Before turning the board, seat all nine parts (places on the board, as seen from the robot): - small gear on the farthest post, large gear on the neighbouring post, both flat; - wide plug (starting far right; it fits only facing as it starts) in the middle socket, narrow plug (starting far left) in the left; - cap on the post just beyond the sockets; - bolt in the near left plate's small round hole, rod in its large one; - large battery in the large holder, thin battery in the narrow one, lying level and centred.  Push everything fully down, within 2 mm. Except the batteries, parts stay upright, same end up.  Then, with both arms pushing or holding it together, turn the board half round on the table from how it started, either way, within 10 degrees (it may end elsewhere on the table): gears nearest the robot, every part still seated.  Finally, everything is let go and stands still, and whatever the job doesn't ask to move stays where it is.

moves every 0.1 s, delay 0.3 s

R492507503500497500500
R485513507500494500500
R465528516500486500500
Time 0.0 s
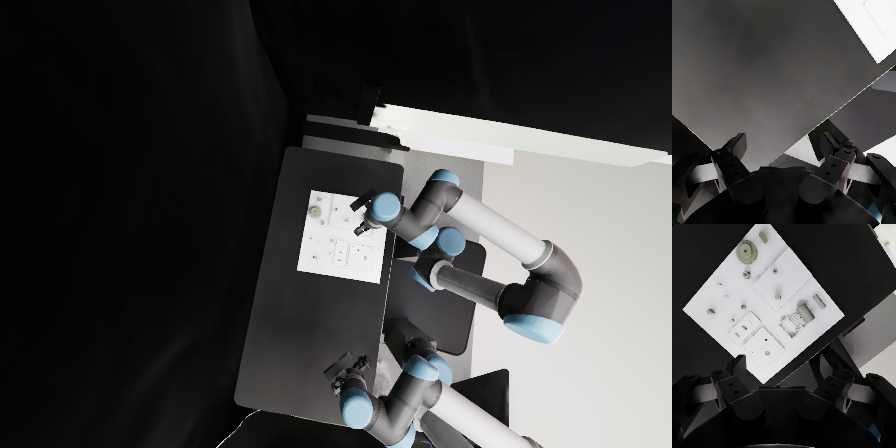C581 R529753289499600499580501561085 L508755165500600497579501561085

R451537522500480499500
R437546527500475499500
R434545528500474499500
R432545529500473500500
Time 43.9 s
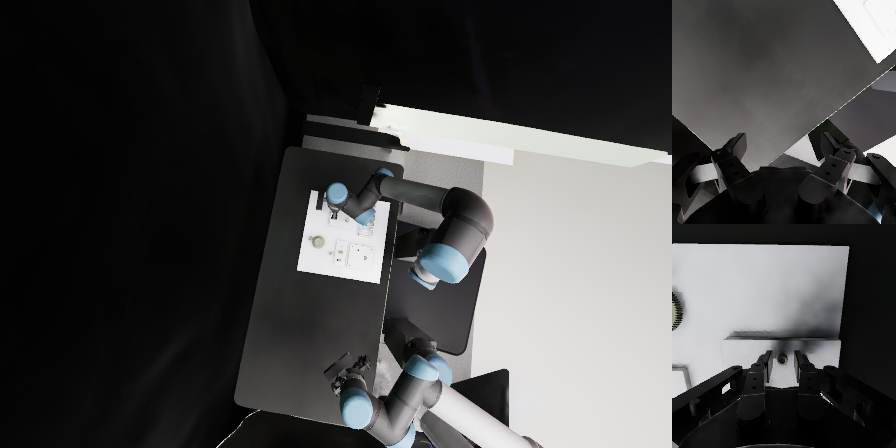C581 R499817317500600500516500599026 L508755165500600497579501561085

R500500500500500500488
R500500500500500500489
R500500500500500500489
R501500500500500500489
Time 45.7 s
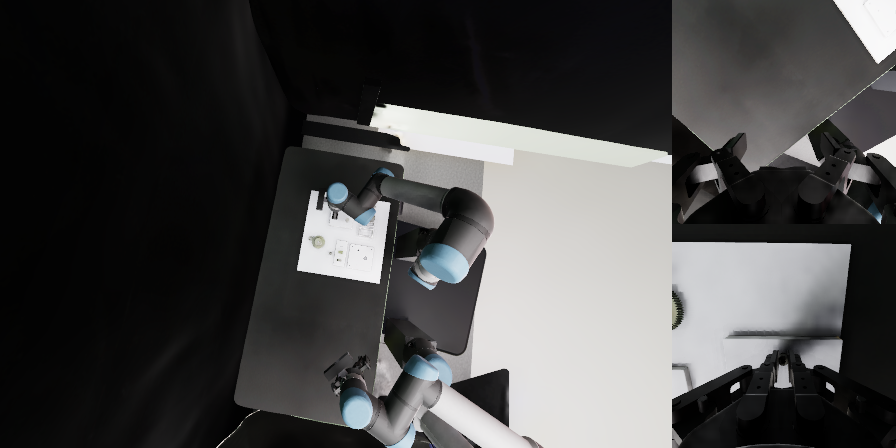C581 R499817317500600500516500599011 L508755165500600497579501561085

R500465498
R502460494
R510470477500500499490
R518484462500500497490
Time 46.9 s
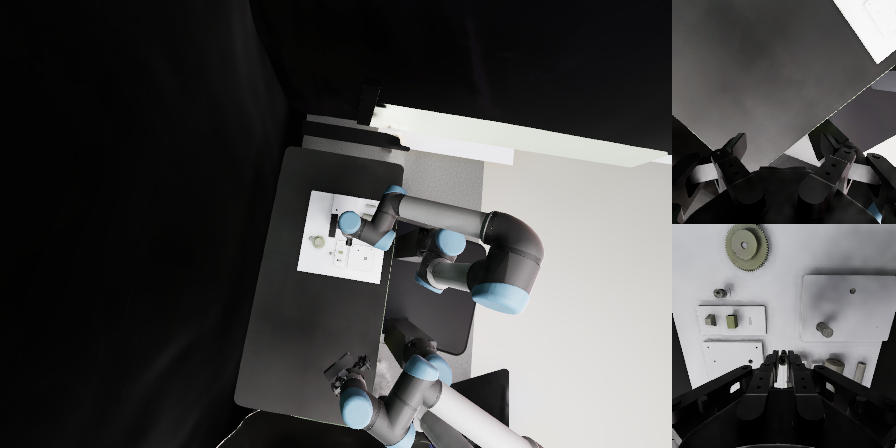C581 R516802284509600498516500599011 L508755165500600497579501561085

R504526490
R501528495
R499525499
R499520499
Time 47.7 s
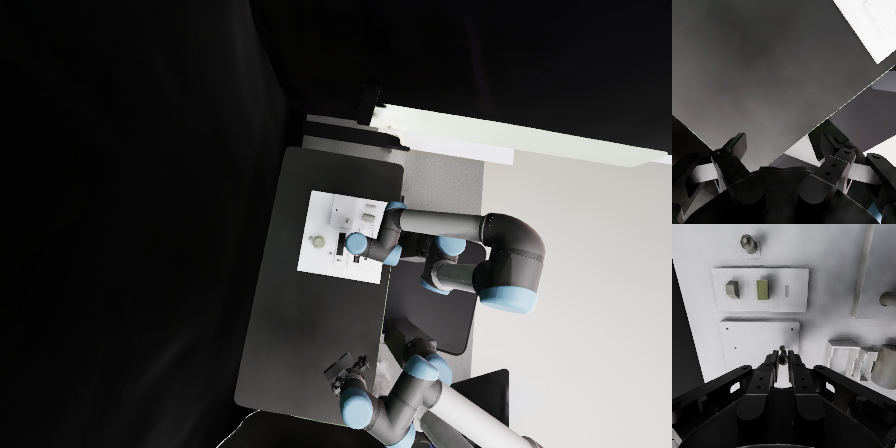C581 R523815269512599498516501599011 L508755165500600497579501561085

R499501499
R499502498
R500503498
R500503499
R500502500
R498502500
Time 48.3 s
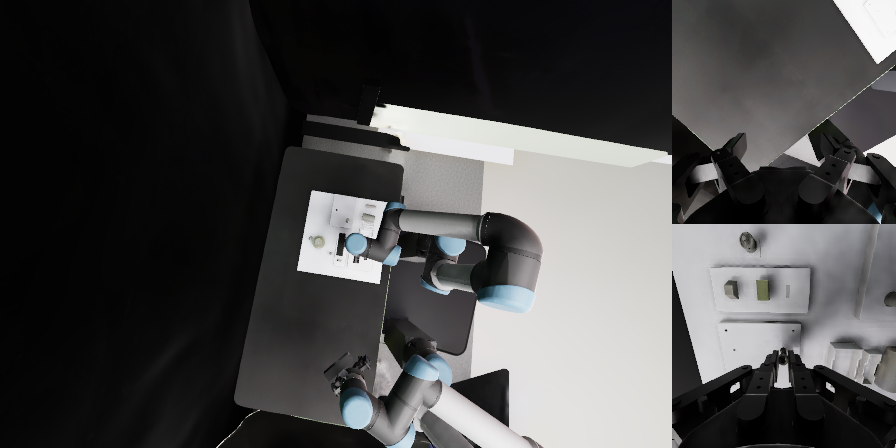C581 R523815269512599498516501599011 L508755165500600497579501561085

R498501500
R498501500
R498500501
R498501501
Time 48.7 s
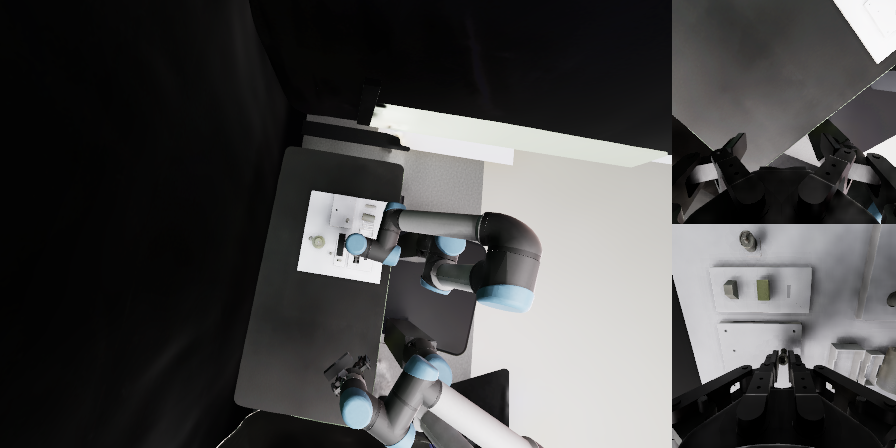C581 R523816269512599498516501599011 L508755165500600497579501561085

R498501500
R499501500
hold
hold
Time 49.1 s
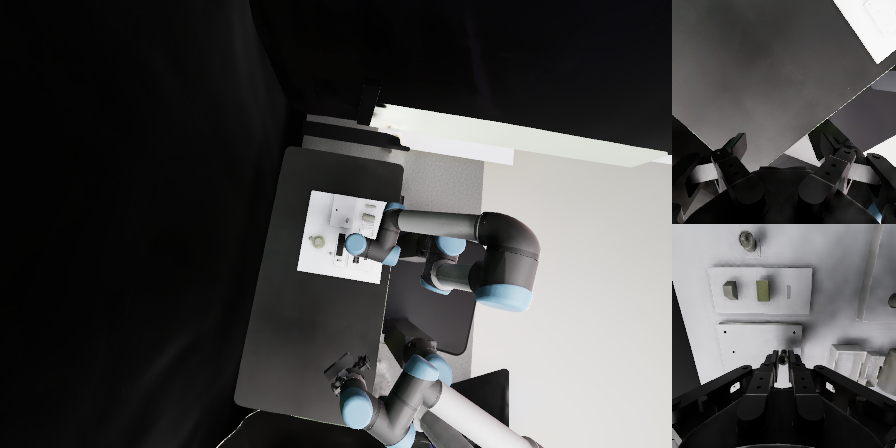C581 R523816269512599497516501599011 L508755165500600497579501561085

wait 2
R501501500501500504490
R502502500502500508490
R502503500502500510490
R502503500501500509490
R501502500501500505490
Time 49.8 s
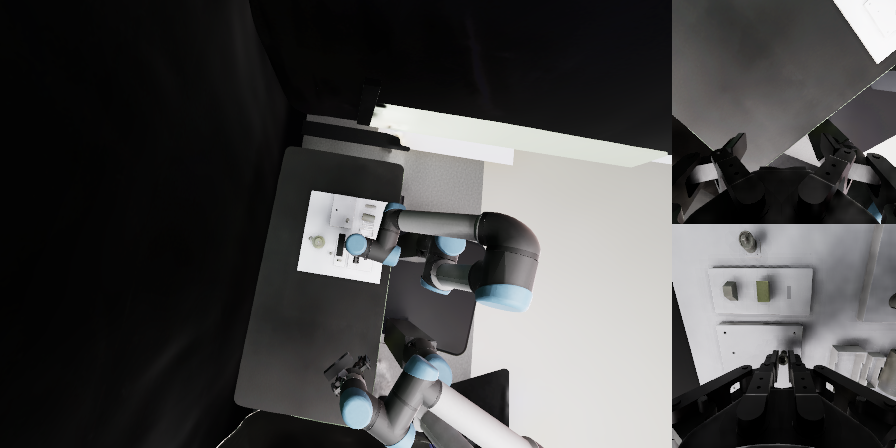C581 R523817269509600498516500599011 L508755165500600497579501561085

hold
hold
R500500500500500500490
hold
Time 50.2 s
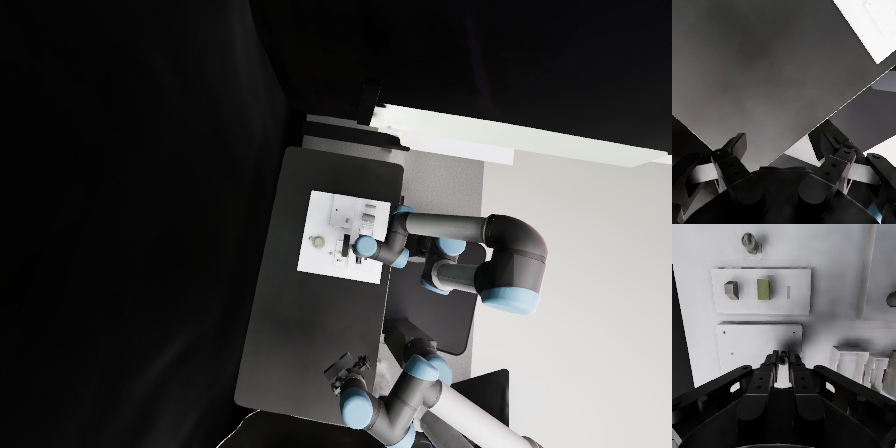C581 R524817269501600500516500599011 L508755165500600497579501561085

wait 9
R500500500500500500514
R500499500500500500511
R500487500500500500511
R500475500500500500505
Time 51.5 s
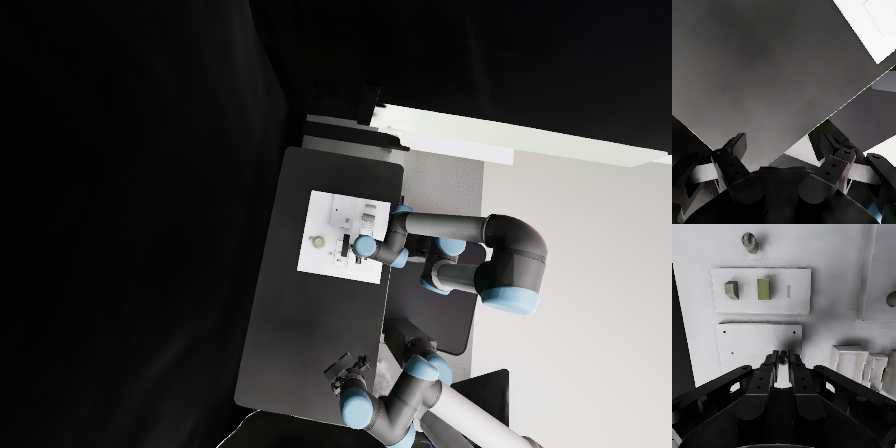C581 R524817269502600500516500599011 L508755165500600497579501561085

R496468509500500501509
R492470517500500501509
R484482541500500501509
R478491557
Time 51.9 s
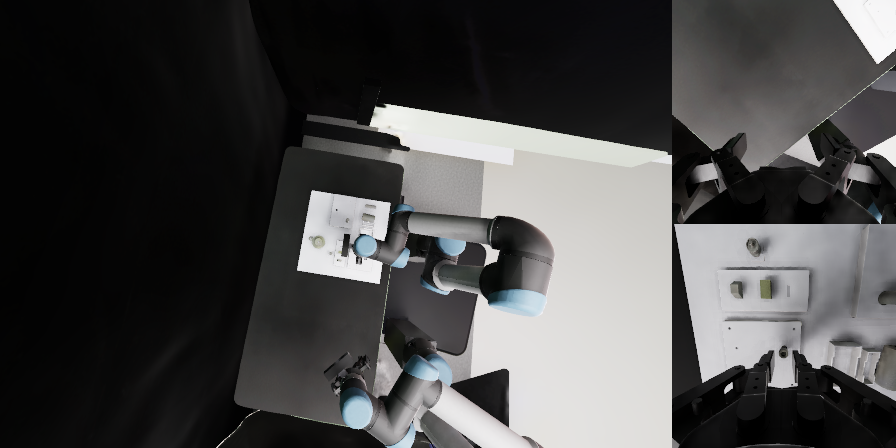C581 R524812269502600499516500599022 L508755165500600497579501561085

R474499571
R473499572501501501500
R479501556
R485503540
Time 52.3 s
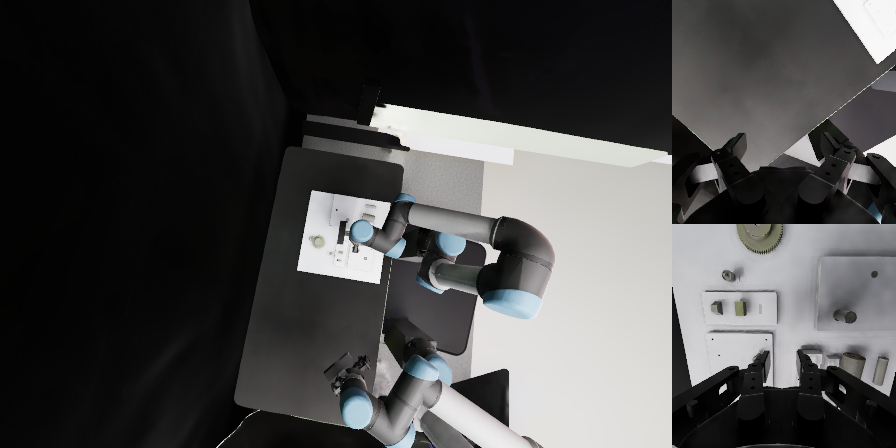C581 R519806283501600499516501599031 L508755165500600497579501561085

R493502518
R496501509
R499500502
R499500502
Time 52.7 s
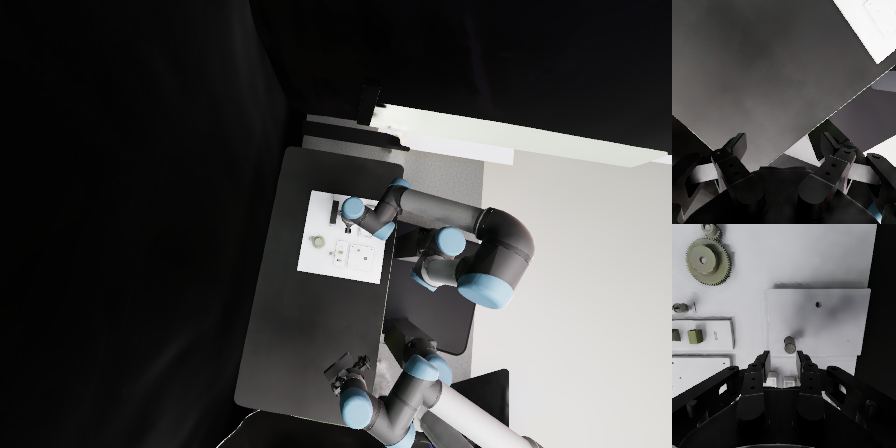C581 R513807302501600500517500599031 L508755165500600497579501561085

R499500502
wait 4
R499505500
R499510501
R499521500
R500528500
R501528499
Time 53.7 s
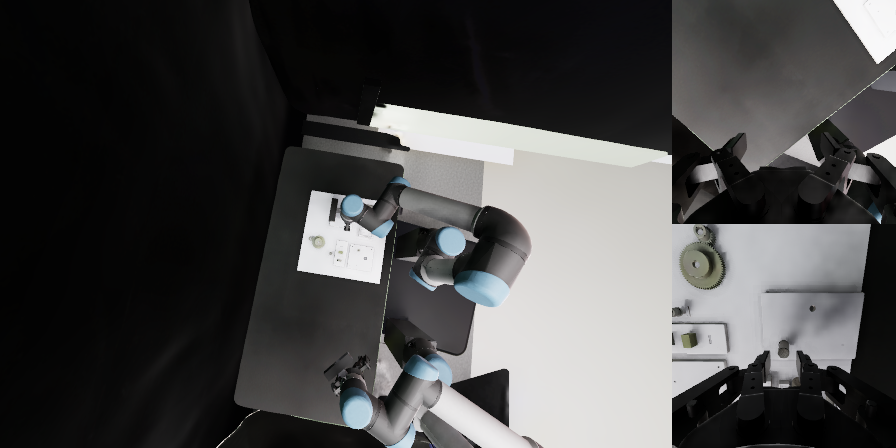C581 R512807303500600500517500599031 L508755165500600497579501561085

R501521499
R502511499
R502505498
R502501498
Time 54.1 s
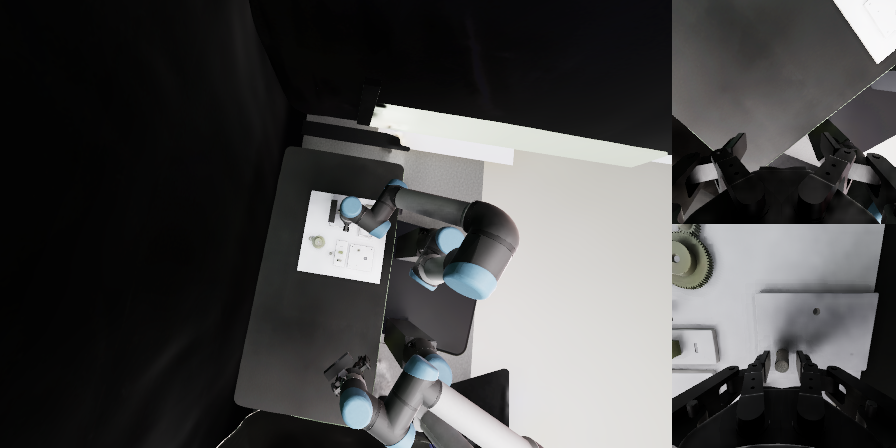C581 R511816304500600500517500599031 L508755165500600497579501561085

R501501498
R501501499500500500469
R501501499500500500469
R501500499500500500469
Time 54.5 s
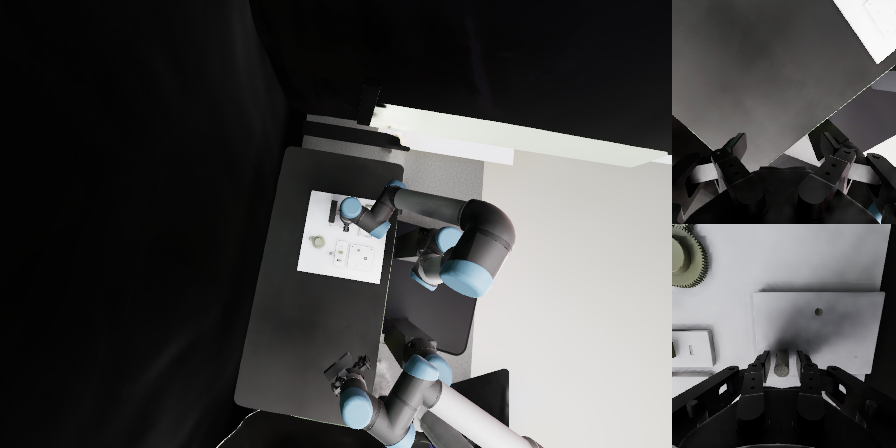C581 R511817304500600500517500599031 L508755165500600497579501561085

R501500499500500500483
R500500499500500500485
R500500500500500500485
R500500500500500500485
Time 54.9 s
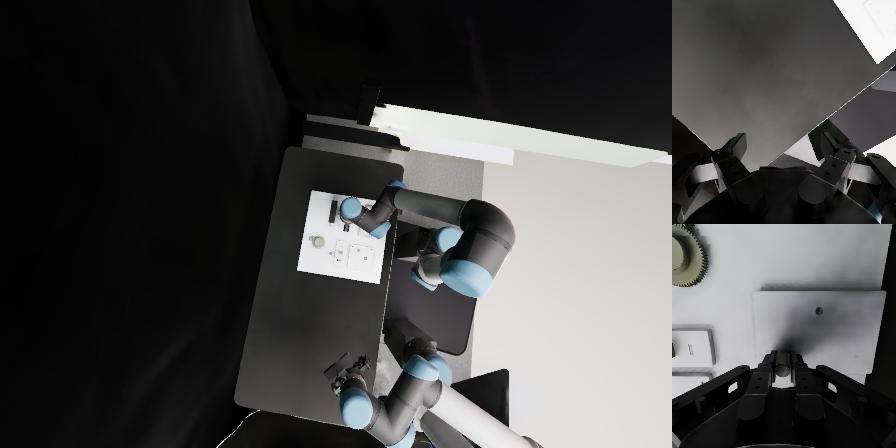C581 R512818303500600500517500599015 L508755165500600497579501561085

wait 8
R500498500
R500496500
R500491500
R500489500
R500481500
R500476500
R505476489
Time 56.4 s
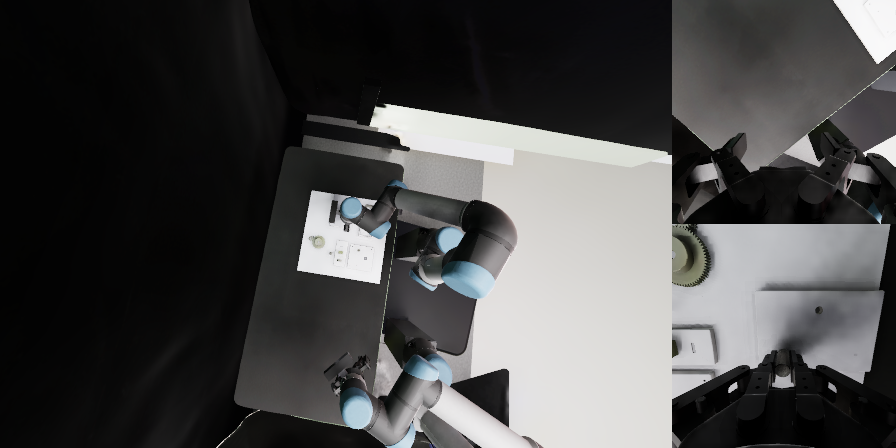C581 R512816303500600500517500599015 L508755165500600497579501561085

R510481477500500499490
R519490456499500498490
R525495444499500497490
R531499433499500496490
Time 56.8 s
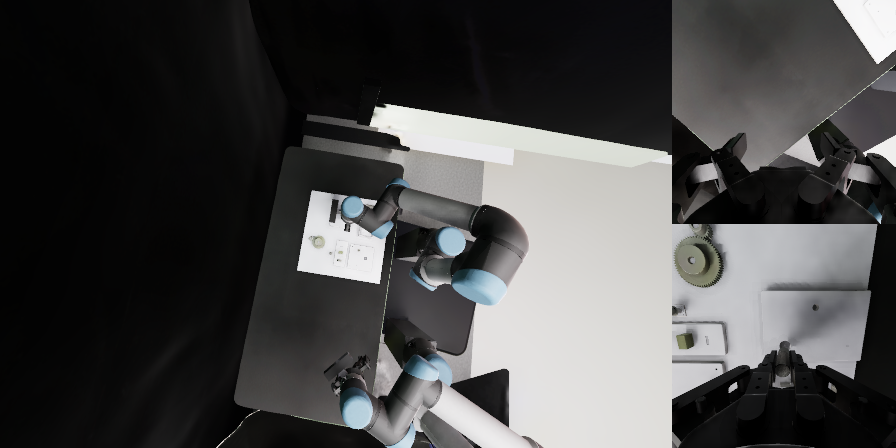C581 R513809301501600500517500599015 L508755165500600497579501561085

R531499432500500496490
R530500434500500496490
R528501439500500497490
R521509456
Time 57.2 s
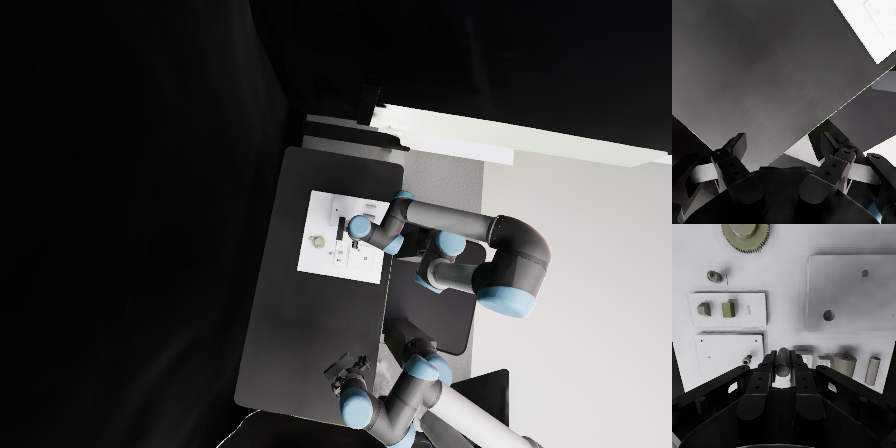C581 R522807281505600499517500599015 L508755165500600497579501561085

R514518471499500499490
R506522488
R502520495
R500511499
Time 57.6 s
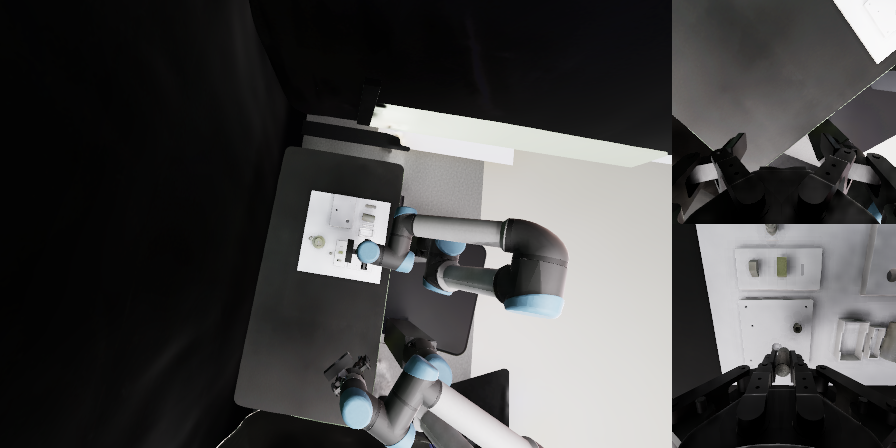C581 R530809262508600499517500599015 L508755165500600497579501561085

R501506499
hold
hold
hold
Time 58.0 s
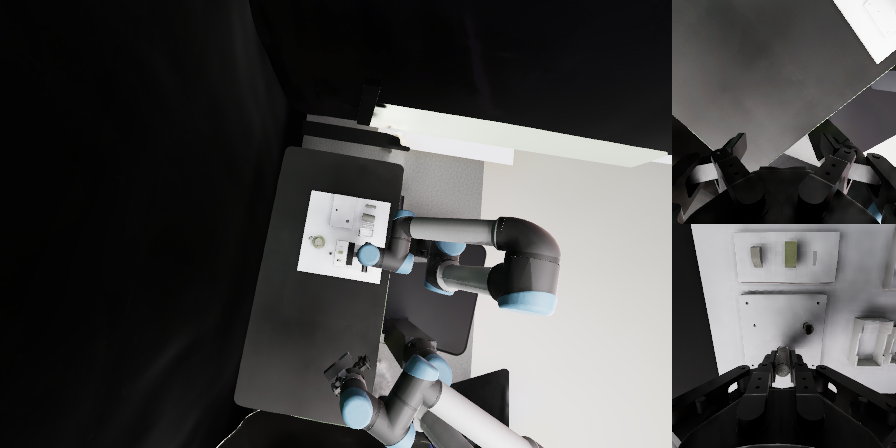C581 R531815260508600498517500599015 L508755165500600497579501561085

hold
R500501500
R500502499
R500503499
R500503499
R500503500
R499502500
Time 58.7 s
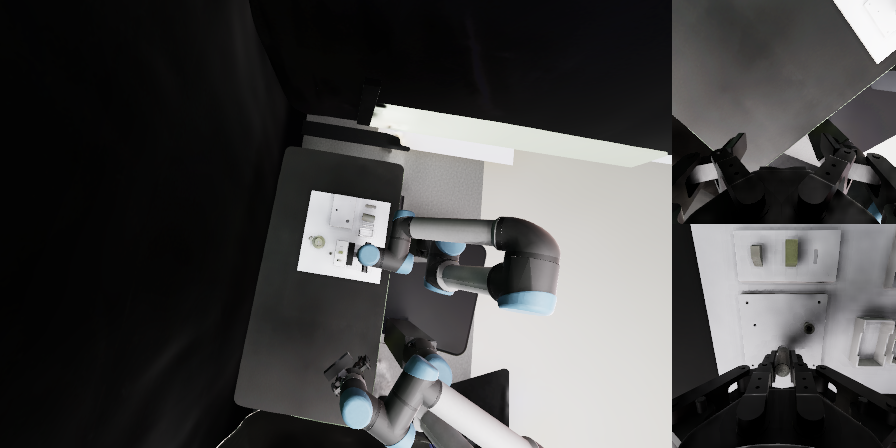C581 R531815259508600498517500599015 L508755165500600497579501561085

R498501500
R498501501
R498501501
hold
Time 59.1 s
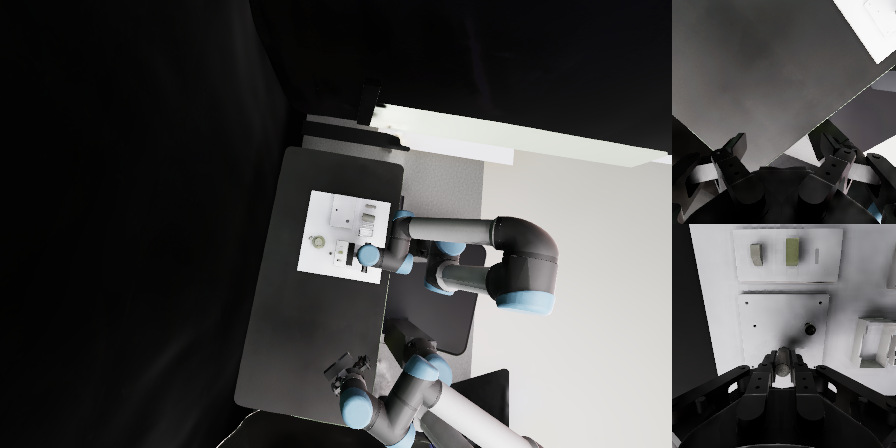C581 R531816259508600498517500599015 L508755165500600497579501561085

R499501500
R500501500
hold
hold
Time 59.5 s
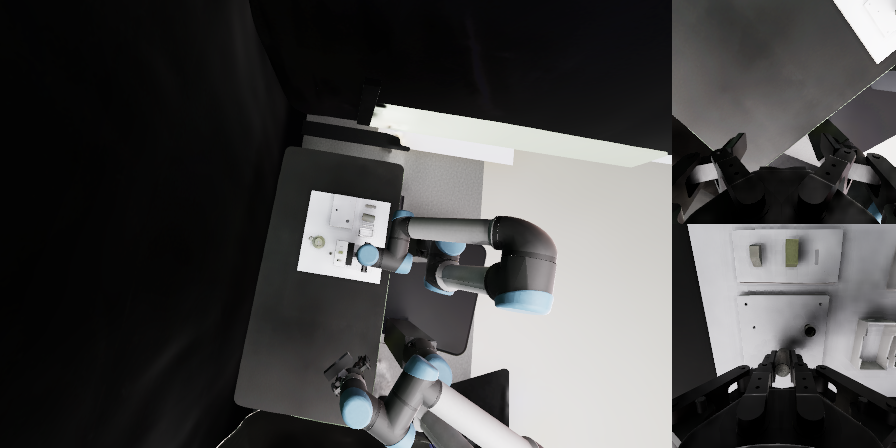C581 R531816259508600498517500599015 L508755165500600497579501561085

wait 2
R500500500501500501490
R500501500501500503490
R500501500501500504490
R501501500501500505490
R501500500501500505490
R501501500501500505490
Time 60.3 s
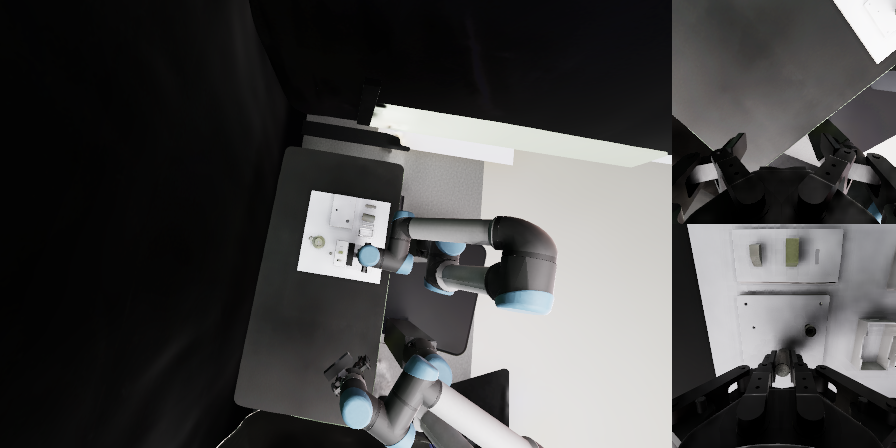C581 R531817259507600499517500599015 L508755165500600497579501561085

hold
R500502500
hold
hold
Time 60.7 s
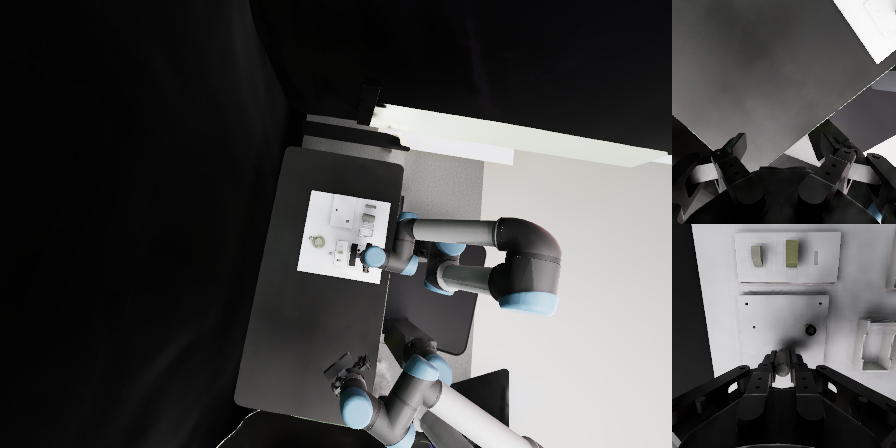C581 R531817259501600500517500599015 L508755165500600497579501561085

hold
hold
R500499500500500501514
R500499500500500501511
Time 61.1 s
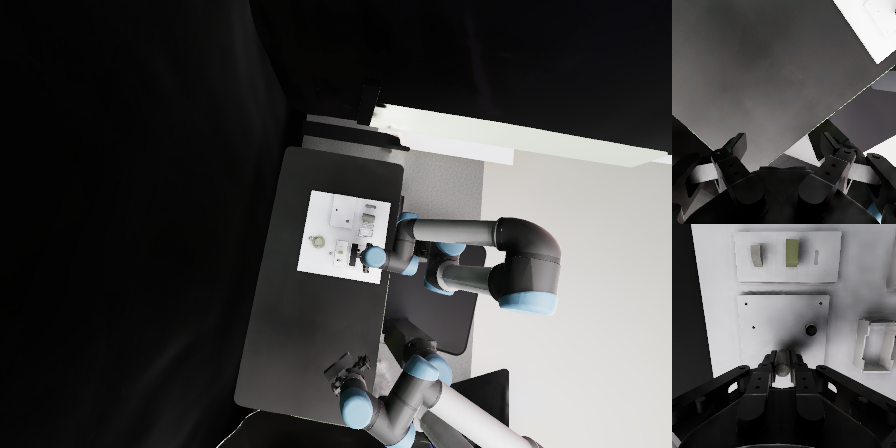C581 R531818259501600500517500599015 L508755165500600497579501561085

R500489500500500500511
R500480500500500499505
R500469506500500500519
R501467511500500500519
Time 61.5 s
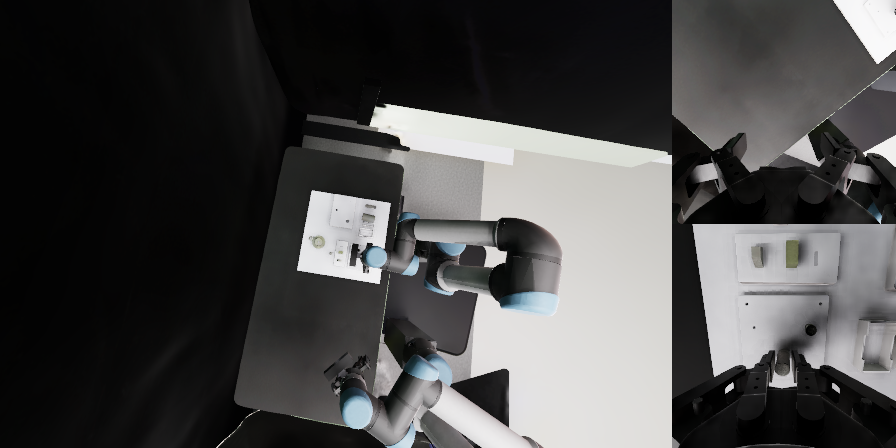C581 R531817259500600500517500599024 L508755165500600497579501561085

R503477531500501501519
R504489546500503500508
R506499564500504500500
R507500569500504499500
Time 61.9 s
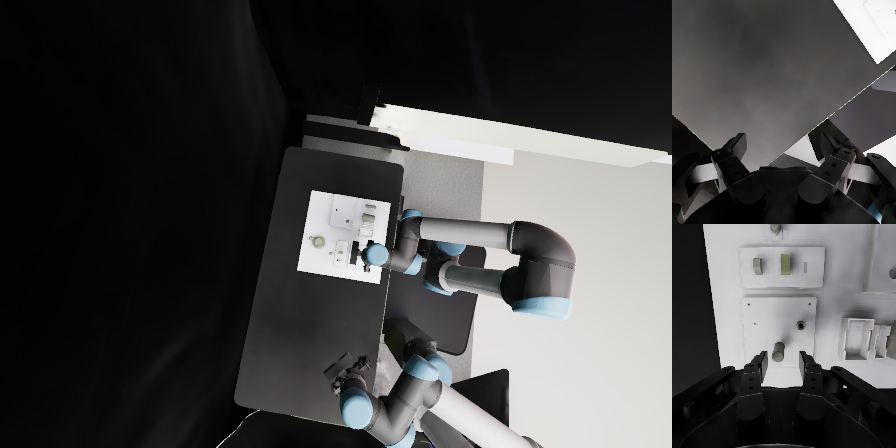C581 R532808262500600500517500599041 L508755165500600497579501561085

R509501573500504500500
R509501573500504500500
R507505560500504500500
R506509548
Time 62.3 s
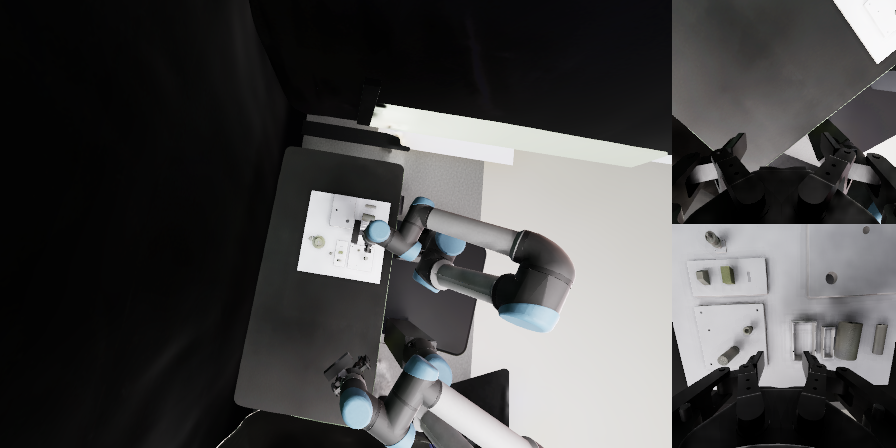C581 R533806284500600500522500598045 L508755165500600497579501561085

R503514526
R503517513
R501512501
R502506500
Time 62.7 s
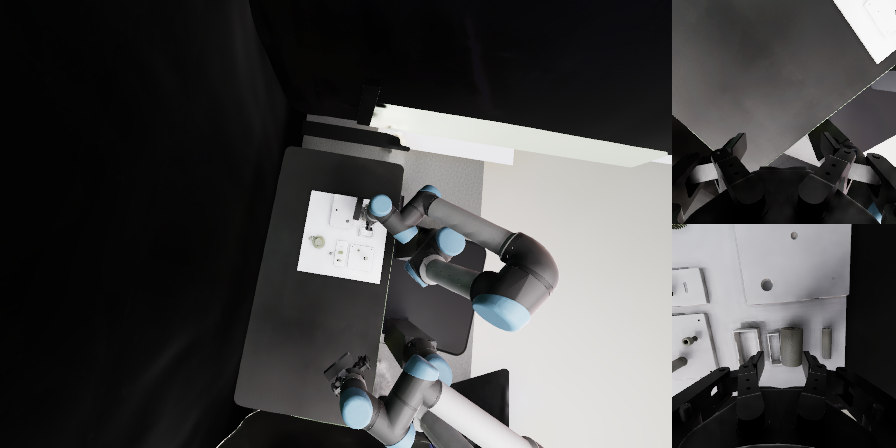C581 R536808304500600500526500597045 L508755165500600497579501561085

hold
hold
hold
hold
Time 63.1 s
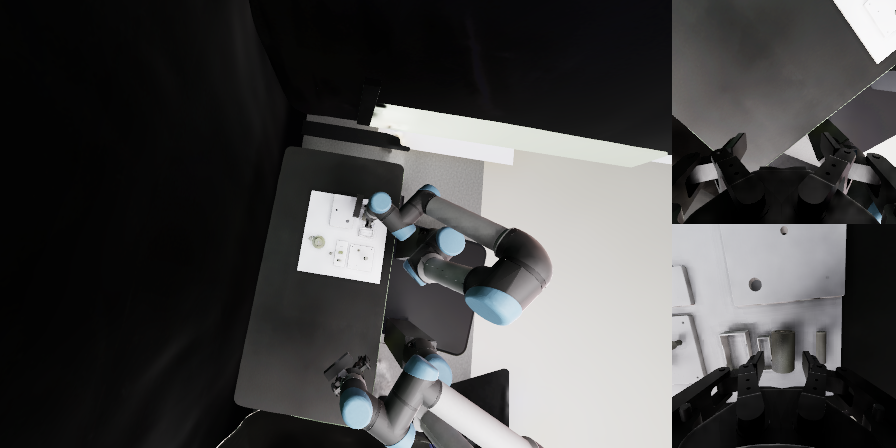C581 R536811306500600500526500597045 L508755165500600497579501561085

R501509500492499501500
R500517500484498503500
R500522500486498503500
R499522500494499502500
R500514500
R500507500
hold
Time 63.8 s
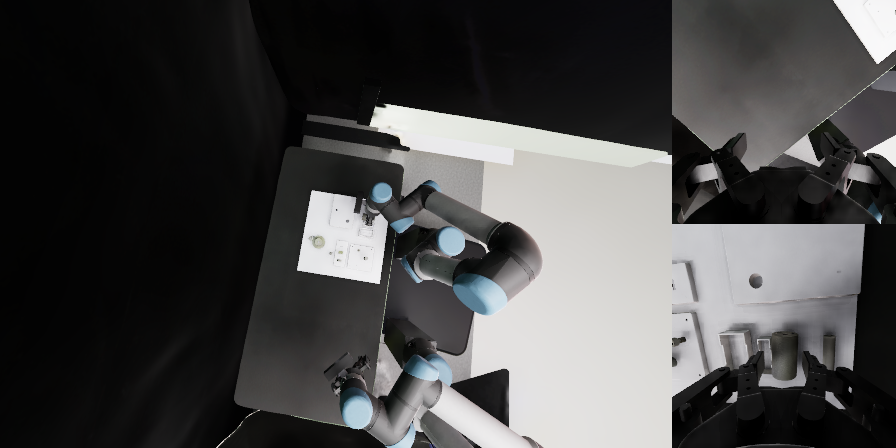C581 R536817306497599487523514596045 L508755165500600497579501561085

hold
R500500499499500500460
R500500499499500500460
R500500500500500500460
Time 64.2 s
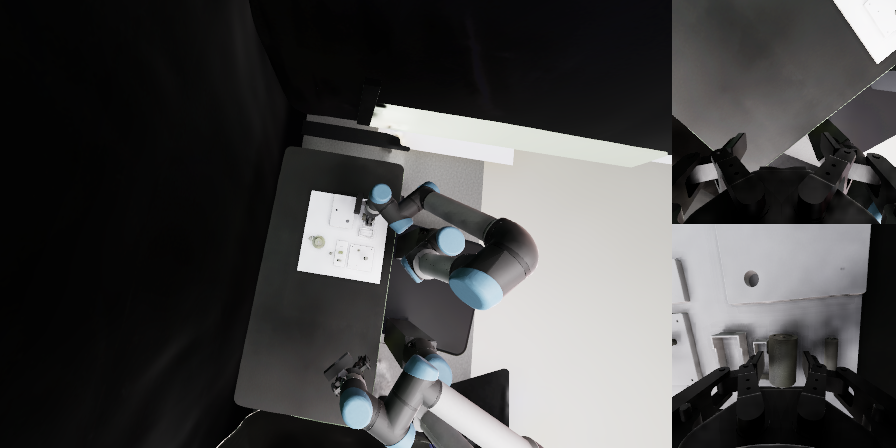C581 R536819306497599487523513596045 L508755165500600497579501561085

R499499501500500500469
R500499500500500500470
R500499501500500500470
hold
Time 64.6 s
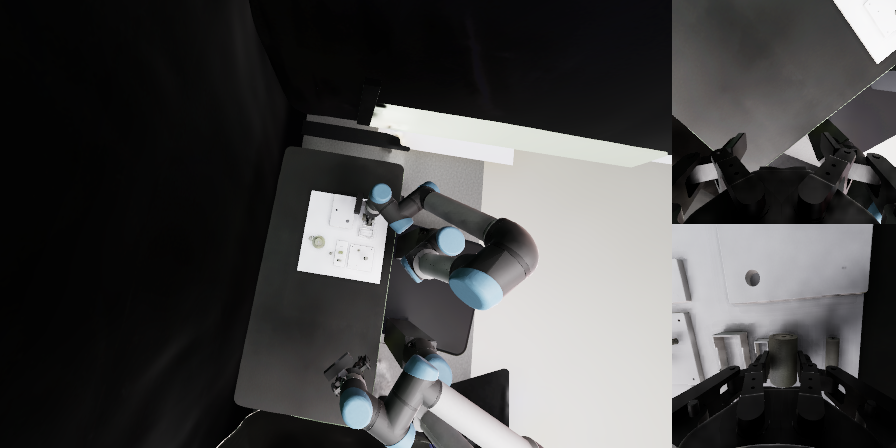C581 R537819306497599486523514596030 L508755165500600497579501561085

hold
hold
hold
hold
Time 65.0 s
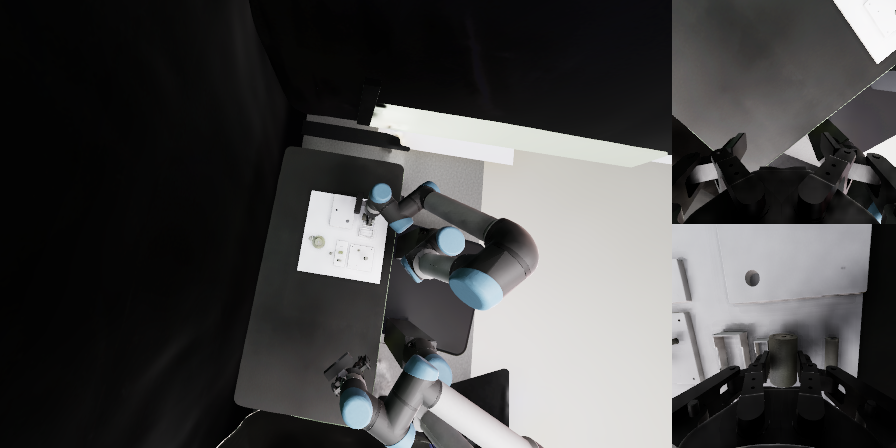C581 R537819306497599486523514596030 L508755165500600497579501561085

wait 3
R500490500
R500481500
R498475492503499500490
R497477483504498499490
R494486466508496498490
R493495455510495498490
R494506459510496498490
